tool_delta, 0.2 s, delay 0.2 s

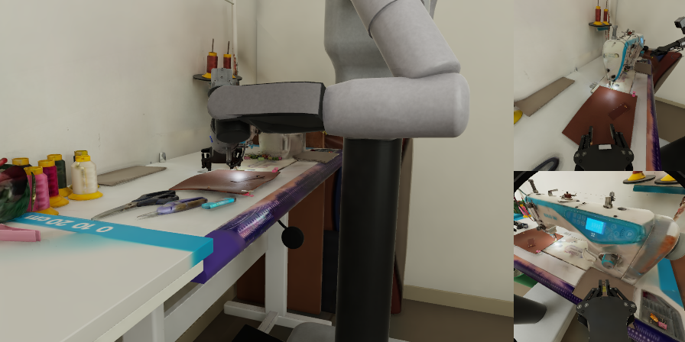R 231 121 1451, -88 47 -2, -4 -4 100, 7. L -82 165 951, -13 50 86, 99 0 15, 43. Camera 224, 0 19 98, 100 0 0

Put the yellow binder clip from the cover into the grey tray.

R440606501476461518493 L500500500500500500501
